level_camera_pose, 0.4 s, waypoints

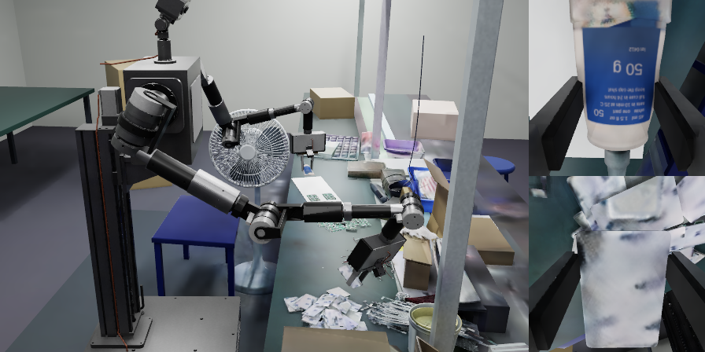R 256 776 1284, -37 90 24, -75 -14 -65, 43. L 192 779 2236, 1 100 0, -98 1 -20, 34. Base. Camera 883, 0 34 94, 100 0 0
R564694571463590524425486435043 L548695809501600500402501480034 B500500500

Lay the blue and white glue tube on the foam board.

R564694571463590524425486435030 L548700809501600500402501480023
